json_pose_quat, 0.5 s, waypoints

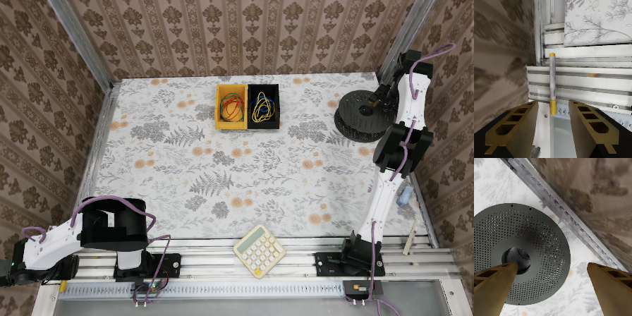R 489 -504 110, 17 -18 -97, -72 -69 1, 93. L -9 534 70, 20 26 -94, 3 -96 -26, 43. Camera -160 3 952, 49 3 -87, 0 -100 -3
{"right": {"position": [0.489, -0.504, 0.110], "rotation": [0.052, 0.913, -0.387, 0.114], "gripper": 0.093}, "left": {"position": [-0.009, 0.534, 0.070], "rotation": [0.133, -0.986, -0.001, -0.101], "gripper": 0.043}}

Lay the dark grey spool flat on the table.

{"right": {"position": [0.484, -0.492, 0.104], "rotation": [0.040, 0.920, -0.378, 0.093]}, "left": {"position": [-0.009, 0.534, 0.071], "rotation": [0.129, -0.986, -0.002, -0.103], "gripper": 0.042}}
